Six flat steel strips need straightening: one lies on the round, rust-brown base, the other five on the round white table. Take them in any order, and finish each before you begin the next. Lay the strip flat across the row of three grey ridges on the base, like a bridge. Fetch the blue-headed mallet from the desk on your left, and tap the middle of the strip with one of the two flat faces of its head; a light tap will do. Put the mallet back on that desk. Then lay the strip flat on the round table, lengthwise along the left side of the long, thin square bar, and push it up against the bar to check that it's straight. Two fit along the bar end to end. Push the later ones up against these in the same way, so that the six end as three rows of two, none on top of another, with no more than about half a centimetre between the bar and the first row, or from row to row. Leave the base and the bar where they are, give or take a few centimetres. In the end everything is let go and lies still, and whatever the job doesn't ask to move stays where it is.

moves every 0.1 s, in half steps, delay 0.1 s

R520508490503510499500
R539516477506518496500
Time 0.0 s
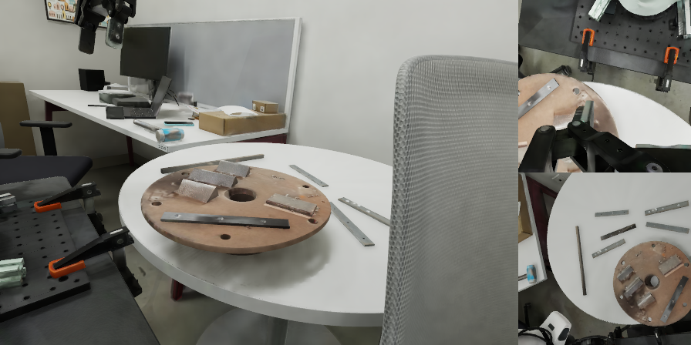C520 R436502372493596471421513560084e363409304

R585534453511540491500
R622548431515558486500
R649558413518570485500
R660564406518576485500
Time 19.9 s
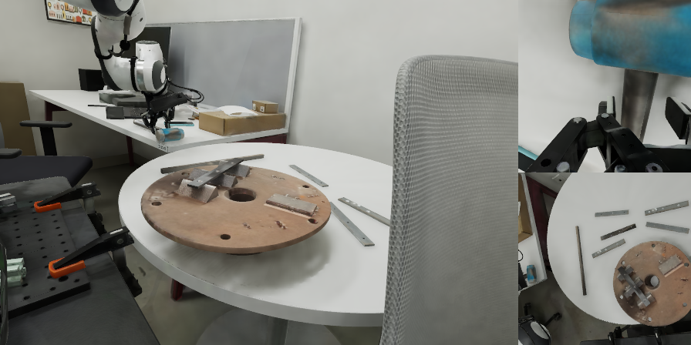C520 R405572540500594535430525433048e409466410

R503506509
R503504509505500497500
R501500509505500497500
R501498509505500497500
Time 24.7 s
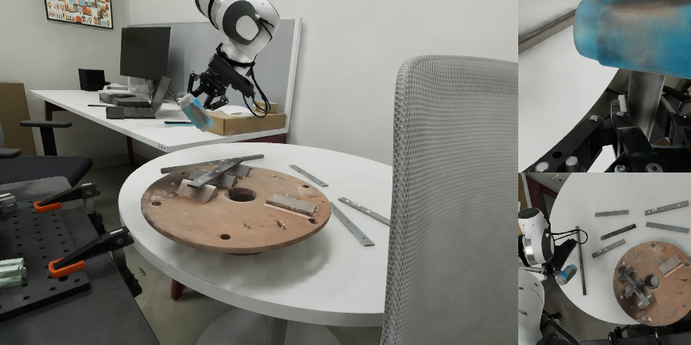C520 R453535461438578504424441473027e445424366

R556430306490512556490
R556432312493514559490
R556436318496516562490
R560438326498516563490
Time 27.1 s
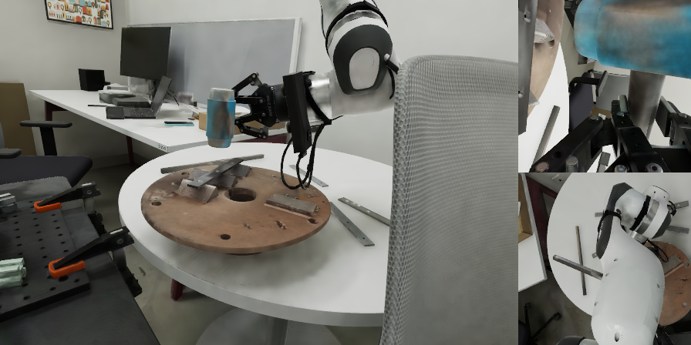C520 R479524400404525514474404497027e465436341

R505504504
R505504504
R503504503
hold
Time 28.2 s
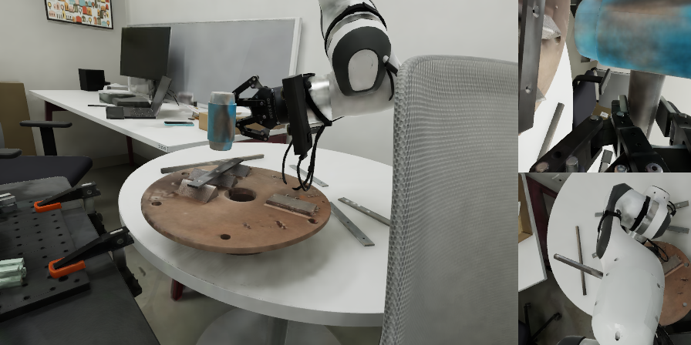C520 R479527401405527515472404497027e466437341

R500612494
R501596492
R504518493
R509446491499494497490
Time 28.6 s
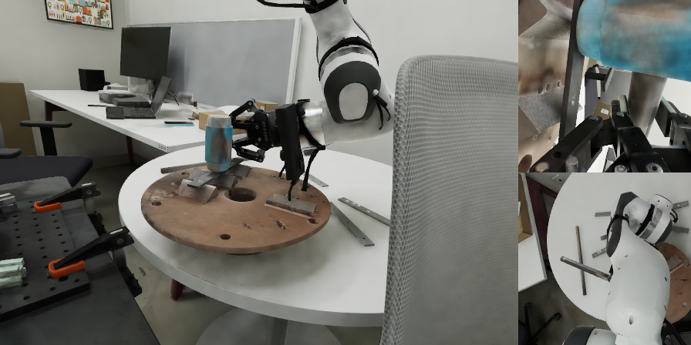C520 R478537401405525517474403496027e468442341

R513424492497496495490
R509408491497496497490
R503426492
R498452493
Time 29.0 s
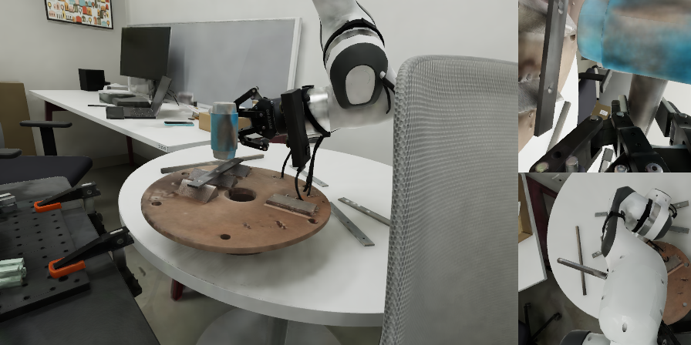C520 R480529401405527516472404495027e467439341

R492476491495500503490
R490490492494500506490
R490494492494500506490
R492494493494500506490
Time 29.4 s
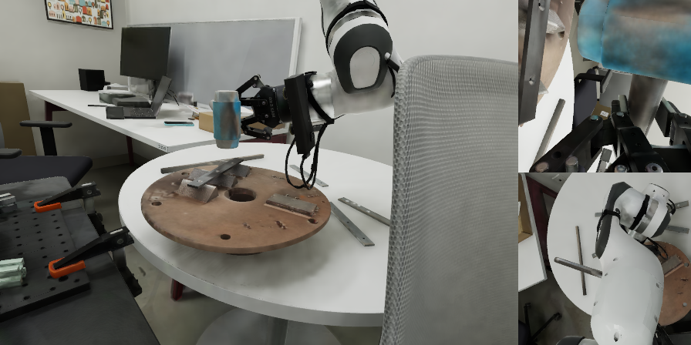C520 R480526401405528515471405495027e465436341

R496494494496500505490
R497494495
R501496498
hold
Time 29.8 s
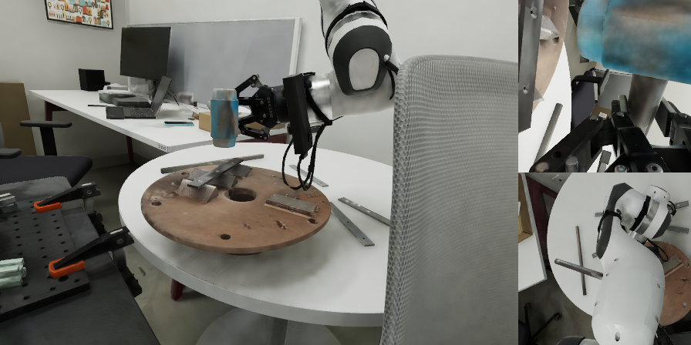C520 R479525400405527514473404496027e465436341

hold
hold
hold
hold
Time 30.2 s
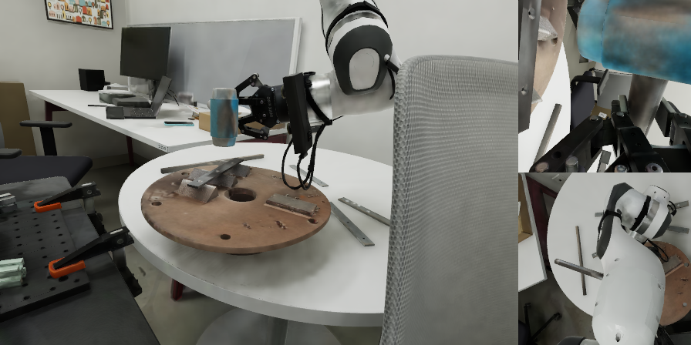C520 R479525400405526514473404497027e465436341

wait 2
R491502522503498492490
R479502544504494487490
R453504590508488471490
R431506627512484458490
R409506653513478447490
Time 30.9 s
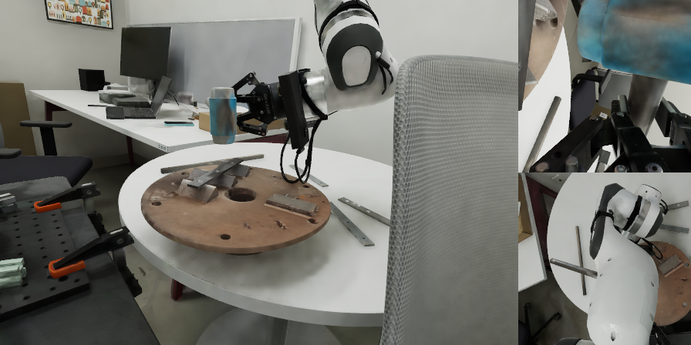C520 R477525408406531513468405493027e464435343

R397502664513476441490
R395502663516474438490
R401506659519476437490
R409510653521478437490
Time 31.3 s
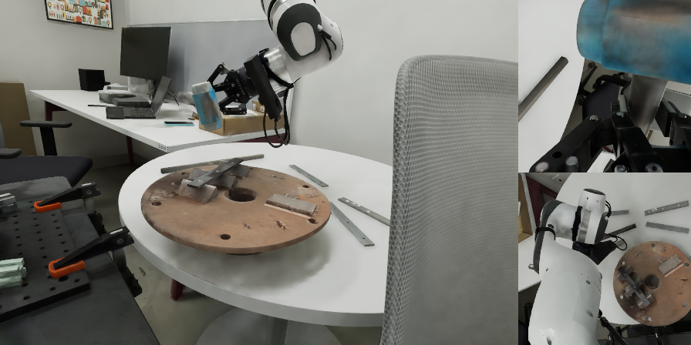C520 R462525435415552506447417481027e454426353

R416516651523478438490
R423524649525478439490
R428528653525476439490
R431530658527476439490
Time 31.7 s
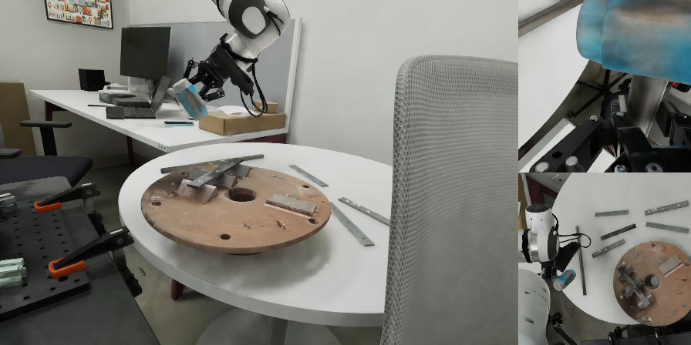C520 R446527460431572505431436466027e444421363

R432528665528476440490
R434528672532476441490
R436528681536476442490
R436532692539474446490
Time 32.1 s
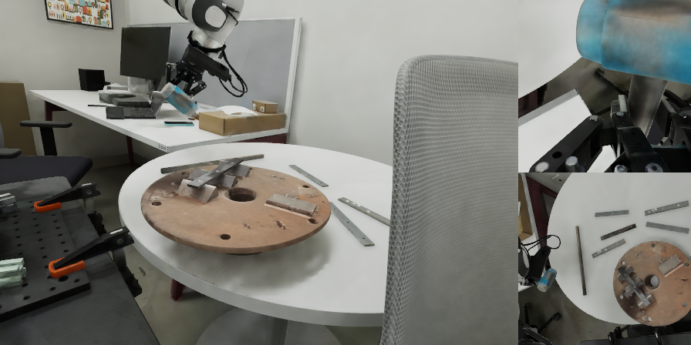C520 R434530480450586507422458453027e436421371

R439536697540474448490
R439542703542474449490
R439544707544474449490
R441552704543476453490
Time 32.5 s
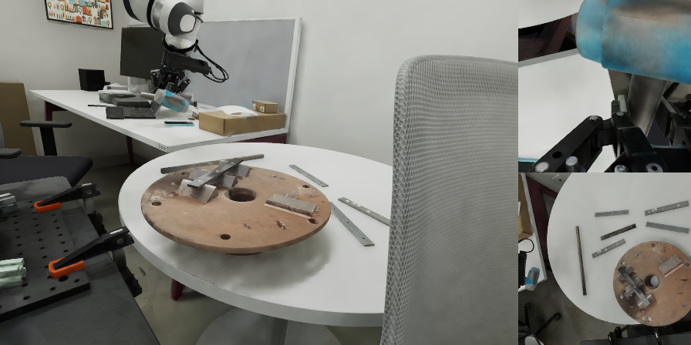C520 R419536506472594518422489439027e428428385

R441560695540476454490
R449582673536478461490
R457600654532480466490
R471608625525484475490
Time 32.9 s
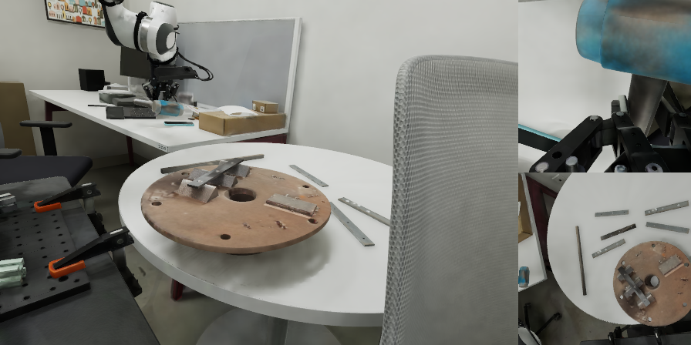C520 R408547527487595529428511432027e419441399

R483608602521488480490
R492588582520490484490
R496568570520490485490
R497542560517490487490
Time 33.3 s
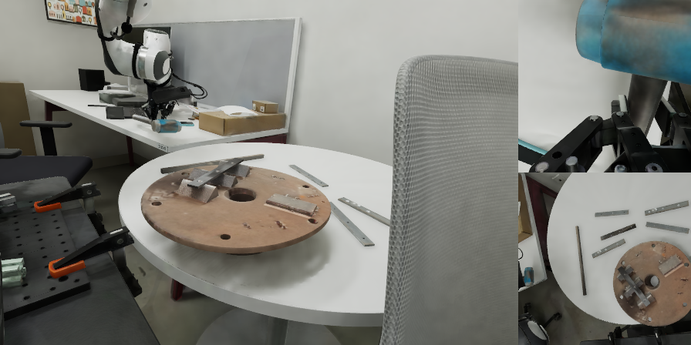C520 R405565535490594532430516431027e414457407

R494524555517490487490
R492510550517490487490
R491504547515490486490
R490500543515488486490
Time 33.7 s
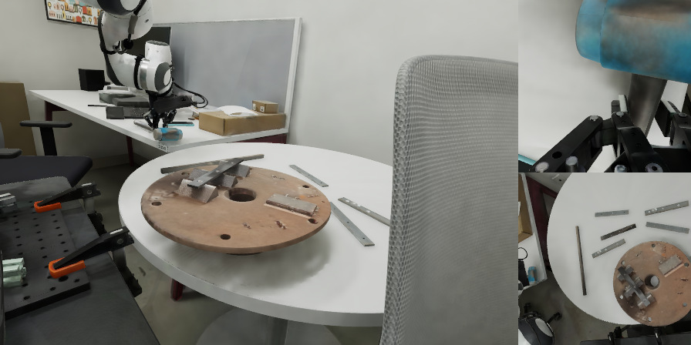C520 R405571538490594533429516432027e414465409

R489502539515488486490
R491502535513488485520
R492502531513488485520
R492500529513488485520
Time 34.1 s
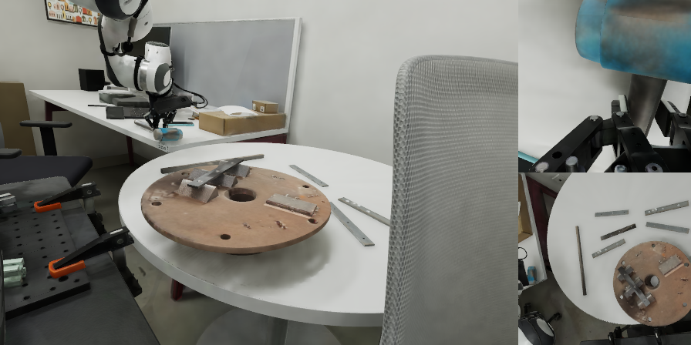C520 R405571539490594534429517432030e413466409

R492506525511488487512
R491516516509488486500
R489520513509488486500
R490520511508490490500
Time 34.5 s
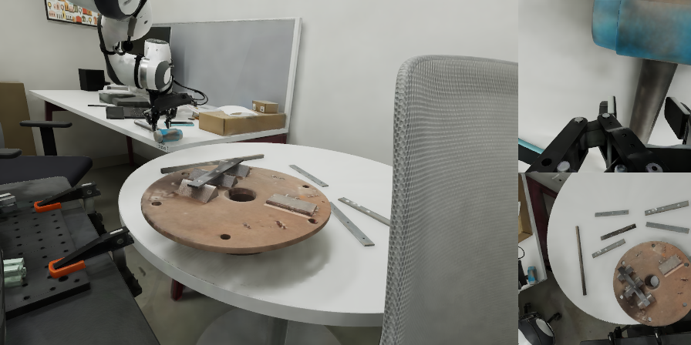C520 R405569542492593536430521432047e412467409

R493518508504492493500
R500510506503496497500
R504502506
R507496504
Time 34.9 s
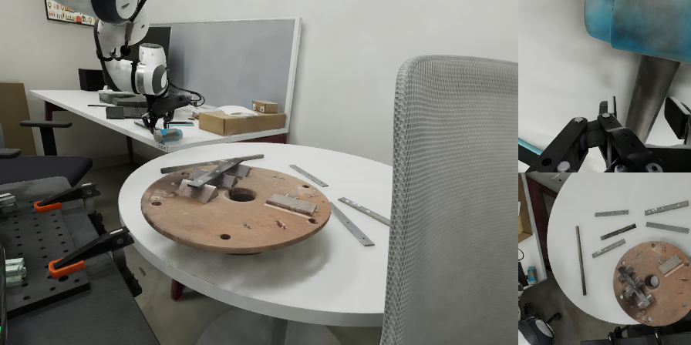C520 R403572543494592538433525430047e410469410

R504496501
R501474498
R499454496
R499404491
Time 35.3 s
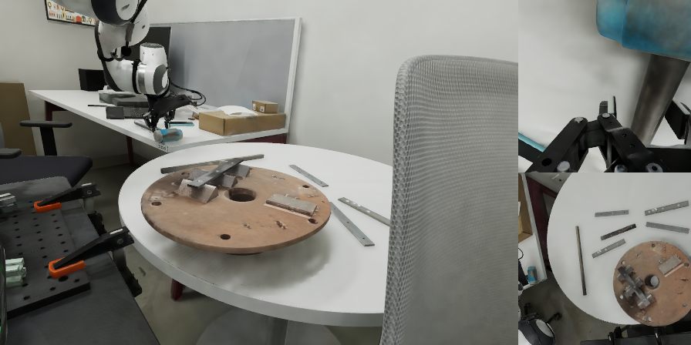C520 R404571544495592539434526430047e410468410

R499356489
R511334461495504503500
R521340425488510504500
R538386367483520507500
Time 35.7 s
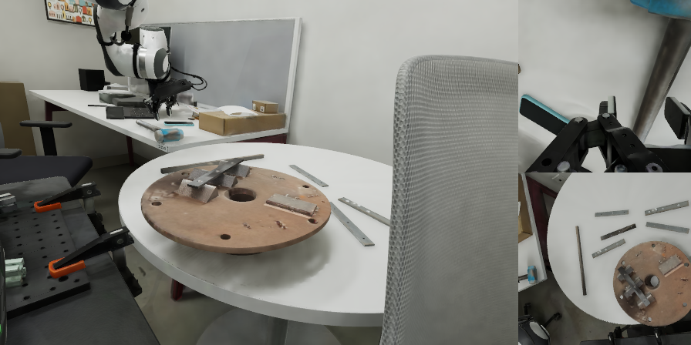C520 R405554547496590543434530431047e411460408

R552430324478530509500
R563466285477536511500
R571482267477540511500
R575486255480542510500
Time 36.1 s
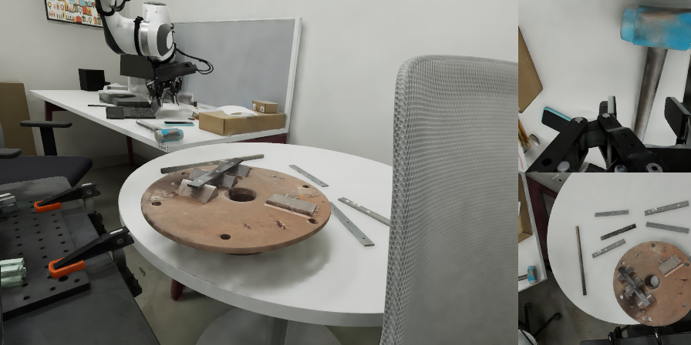C520 R415542533498592538426524438047e415440399

R574484251480544510500
R573480250482546509500
R569478253482546509500
R568478257483546507500
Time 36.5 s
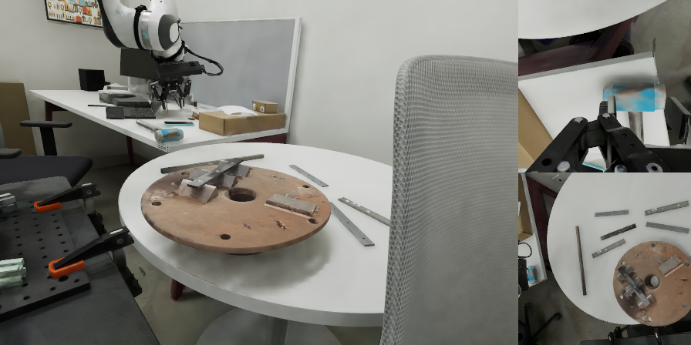C520 R428542506500595531414516451047e419423385

R568476259485546508500
R566476263485546508500
R566478265485546508500
R564478268485544508500
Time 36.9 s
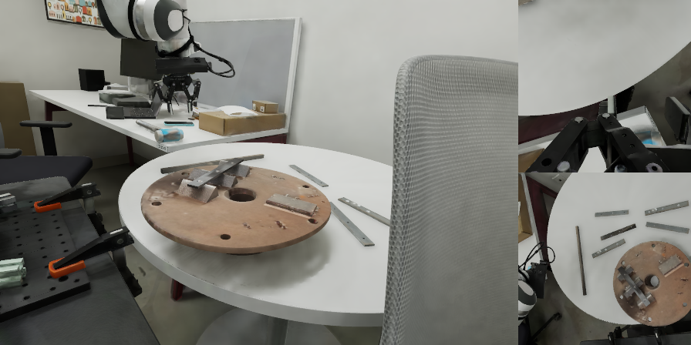C520 R442540477503597524406510469047e417411370

R563480272485544506500
R563480272485542506500
R563480272485540508500
R561480274485540508500
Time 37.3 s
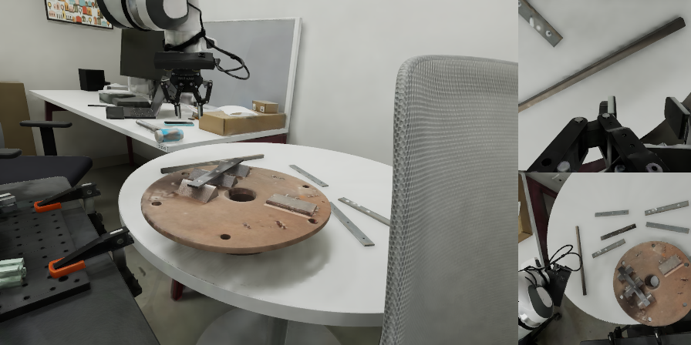C520 R453538454504598519401507487047e414404358

R559480277485540508500
R556480281485540508500
R553482284484538509500
R550484287486538510500
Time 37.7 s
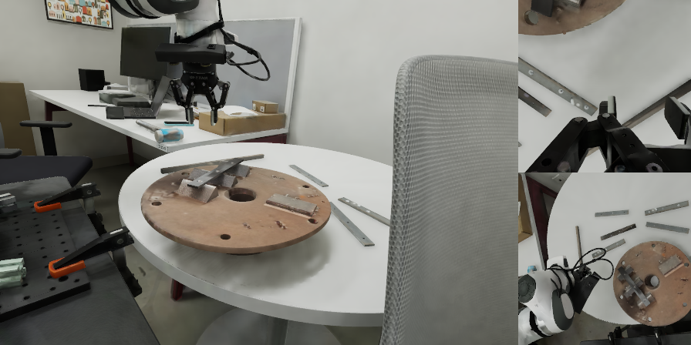C520 R469536422504599510400504509047e408399345

R549484291486538510500
R542486312487536508500
R533488330487532506500
R514492368490524505500
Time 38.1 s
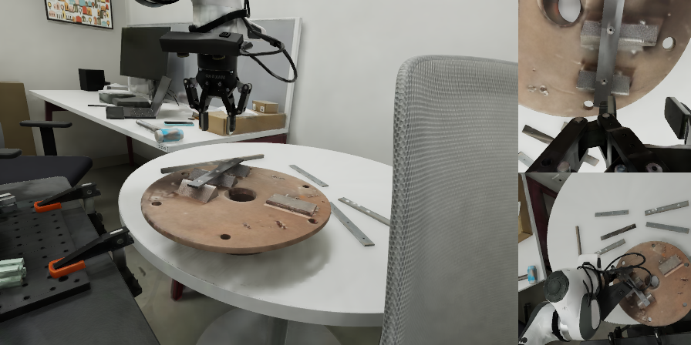C520 R481534395502600504404501527047e405398337

R500494399492518506500
R484498434494510506500
R475498456494506504500
R470500469496502505500
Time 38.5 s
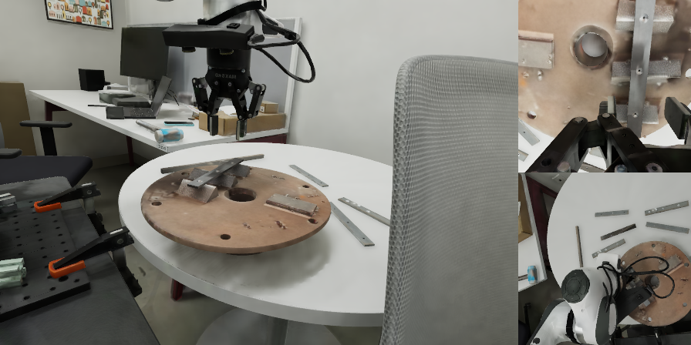C520 R487533384502600502407501536047e404397334

R469498473
R469498473
R471498473
R476498477
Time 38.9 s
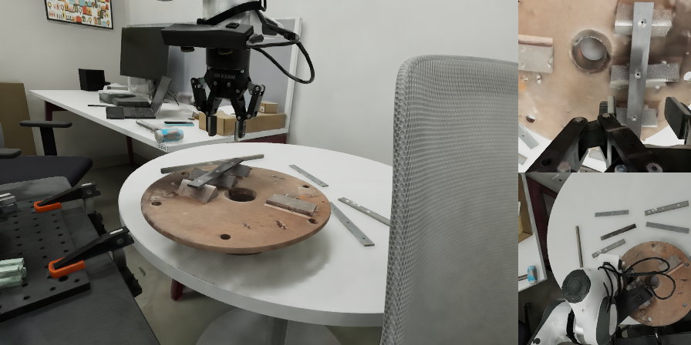C520 R485533383500600501407500536047e404397334

R483498482
R489498490
R495500496
hold
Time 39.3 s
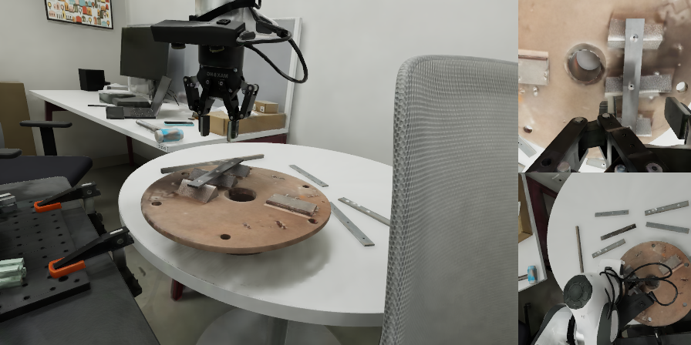C520 R483533380500600500407499537047e401397333

R503502503
R505502504
R505502504
R505502504
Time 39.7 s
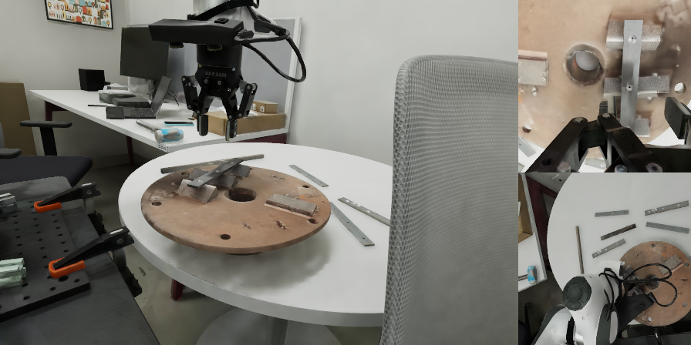C520 R482533380500600500407500536047e400397333

R505502504
R506502502
R506502502
R506502502
R503524503
R503546503
R503564503
R503576503
R501572503
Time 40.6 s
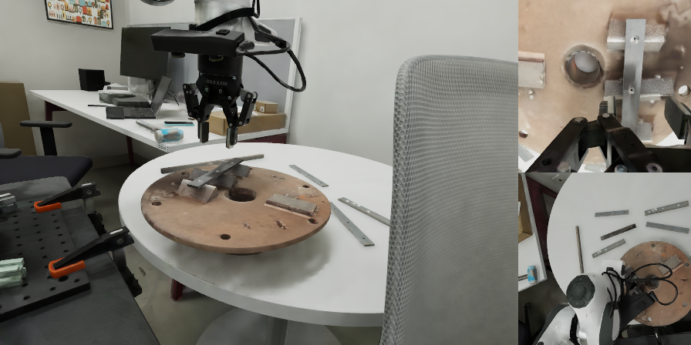C520 R483537380499600500407499536047e404397335

R499564502
R499550502
R499538502
R499528502
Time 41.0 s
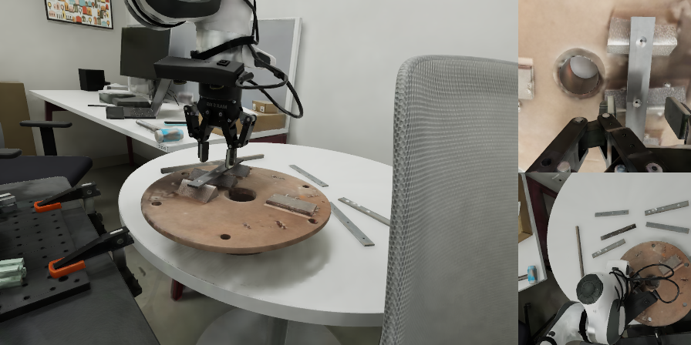C520 R483546380498600499407499536047e412399339

R500522500
R500518500
R500514500
R500510500
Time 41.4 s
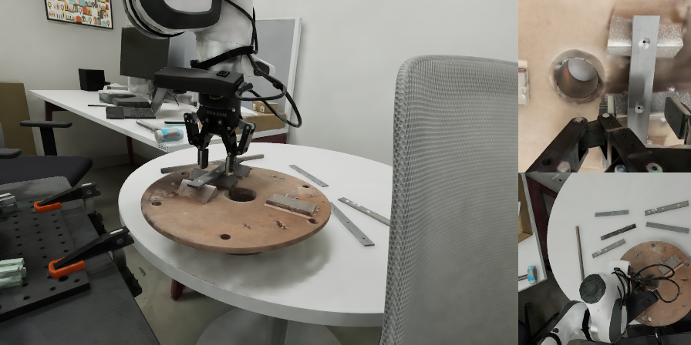C520 R483549380498600499407499536047e415400340

R500506500
R500504500
hold
R498504499501500496460
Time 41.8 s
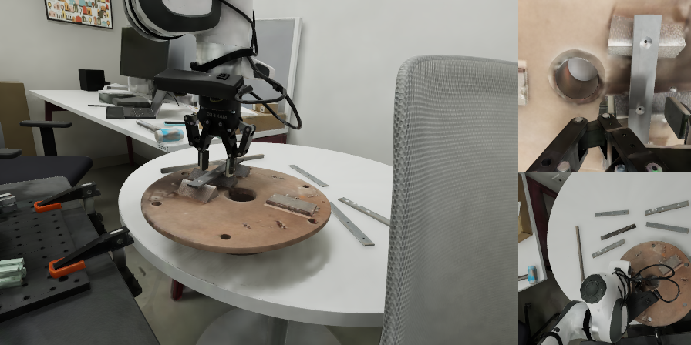C520 R483550380499600500407499536047e415400341

R496504499501500498460
R496502499501500498460
R496500499500500500466
R498498499500500500476
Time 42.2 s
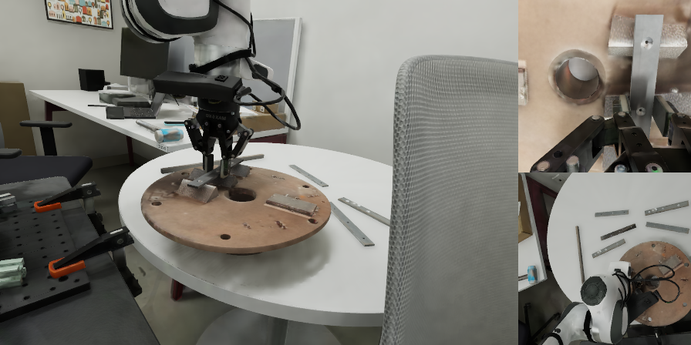C520 R483550380500600500407500536023e415400341

R498498499500500500478
R498498499500500500478
R498498499500500500478
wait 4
R498476499
R498452499
R498420518498502499490
R498392537497506497490
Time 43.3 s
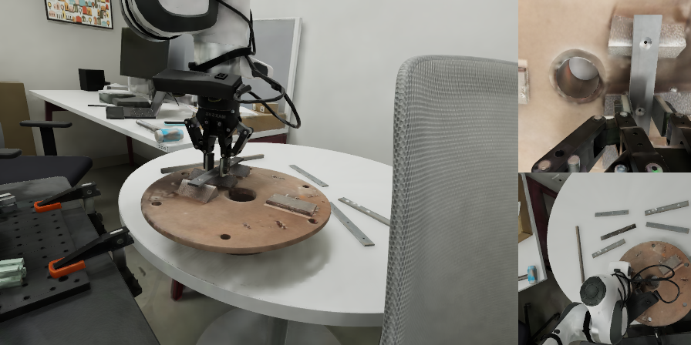C520 R483549380500600500407500536022e414399340

R500406589496514494490
R501430631494520492490
R498468670492526491490
R500498690490528492490
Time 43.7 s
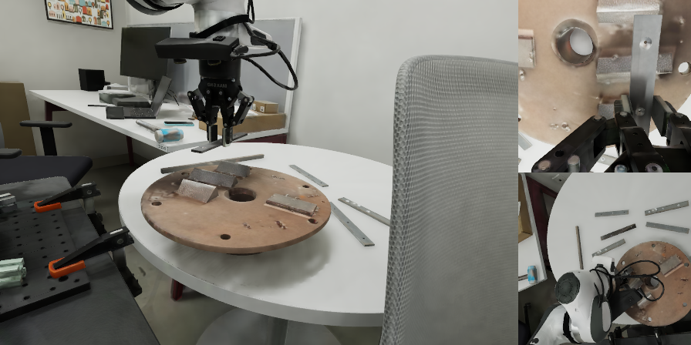C520 R482537391504600499408505540022e407398338

R505518700489532494490
R512530704489532494490
R517536708489534494490
R521538709489534494490
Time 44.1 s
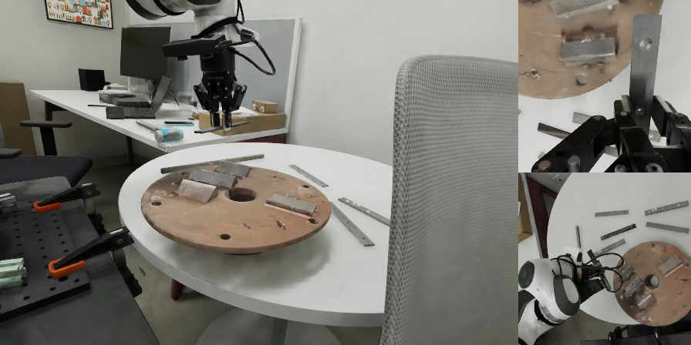C520 R480536418510599494414512550022e414401348

R520538711489536494490
R520536713487536494490
R520536713488534492490
R522538714487534489490
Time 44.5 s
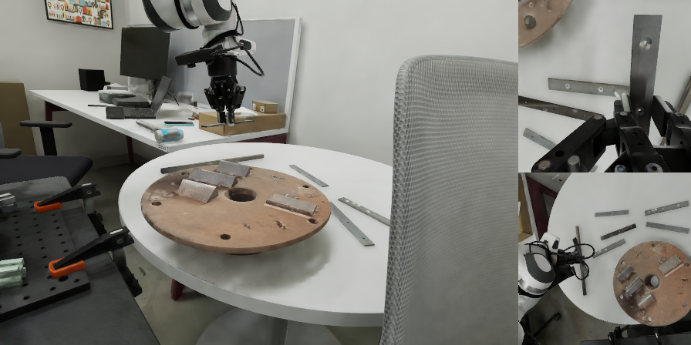C520 R480539447513599489423517562022e424411365

R522546706487534489490
R522554699487532489490
R523582666489528490490
R522606636490524492490
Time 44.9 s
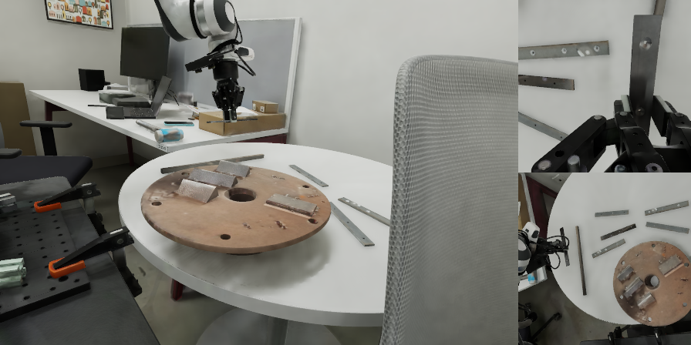C520 R480542474516597483433523570022e430427383

R521620589494518494490
R519620557495512496490
R516600533495508496490
R511574523497506497490
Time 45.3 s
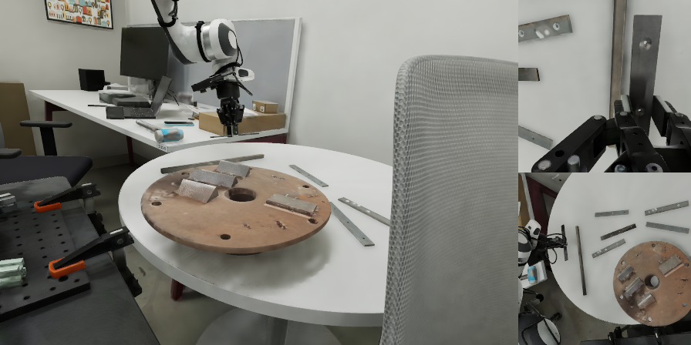C520 R481556486516597480438526574022e431445395

R508550520497506495490
R504534518499506496490
R501524517499504496490
R499520515
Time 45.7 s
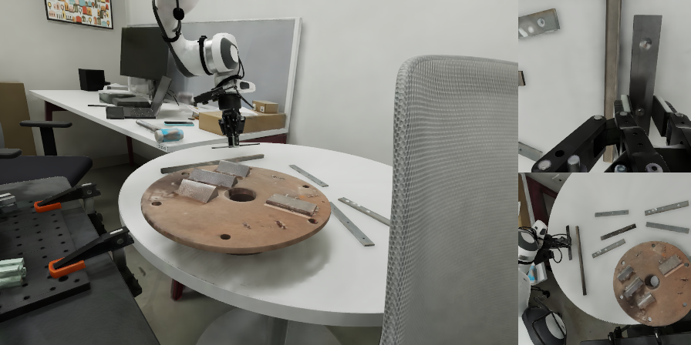C520 R483566487516596479439527574022e433452398

R499516515
R500514513
R500514513
R501512511
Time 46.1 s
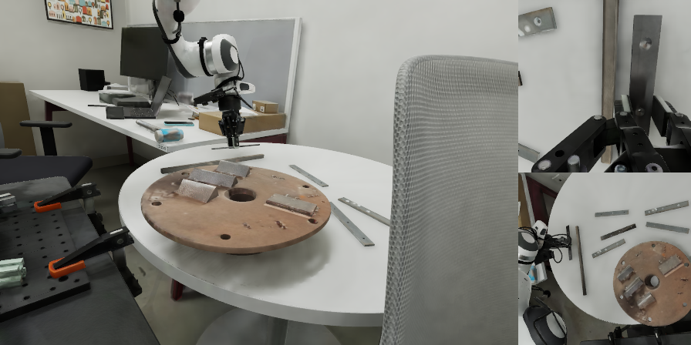C520 R483566487516596479439527574022e433453399

R501512511
R499512510
R500510506
R499504502
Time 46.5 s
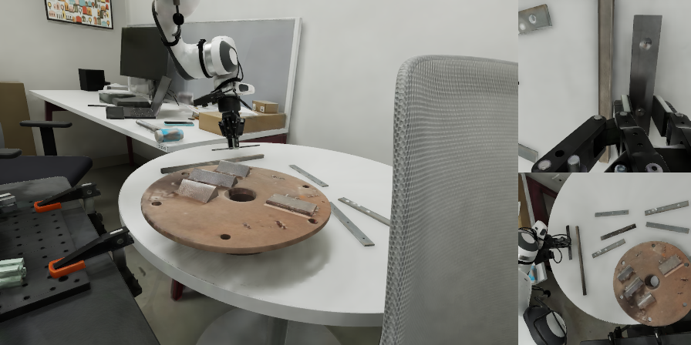C520 R483568488517596479440527575022e432455399

hold
R501496496
R502494494
R499496496
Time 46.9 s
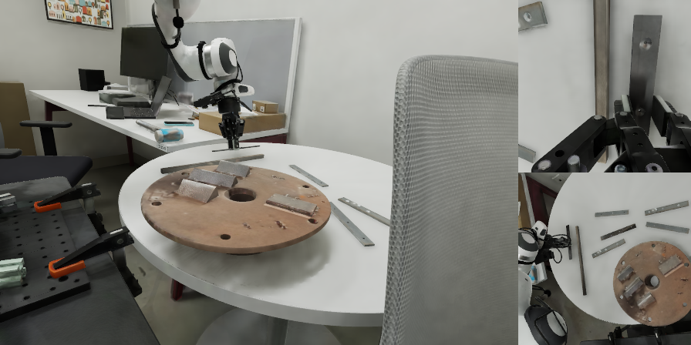C520 R483568489518596479440528575022e432456400

R497498495
R497500497
R497500497
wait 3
R496512499
R496522501
R494528500
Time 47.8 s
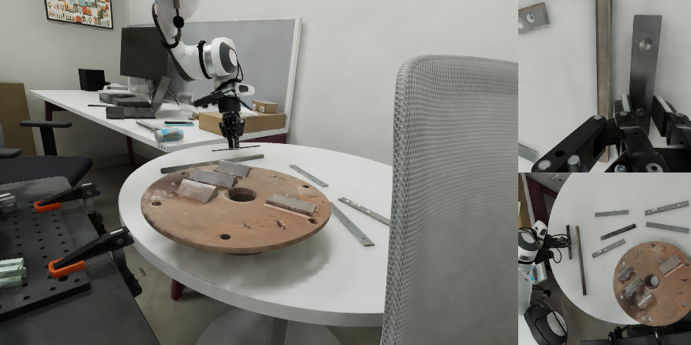C520 R483568489518596478440528575022e432457400

R495532503
R496528507
R499522510
R499514515504498499538
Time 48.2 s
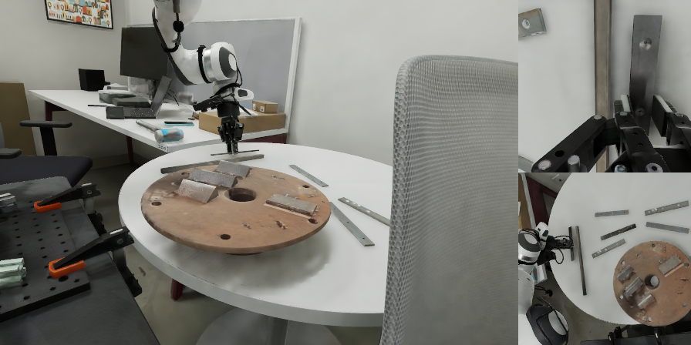C520 R482572487517596476440529575022e432458400

R501508517504498499538
R503506518504498499538
R501506515504498499529
R502508513504498499520
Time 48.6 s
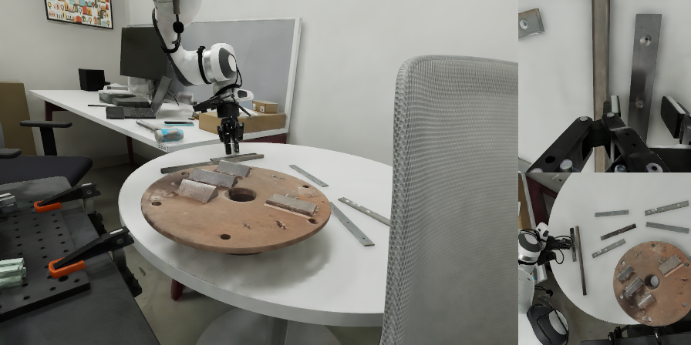C520 R482572487517596476440529575045e432458401

R501510511504498499511
R501508509
R501506504
hold
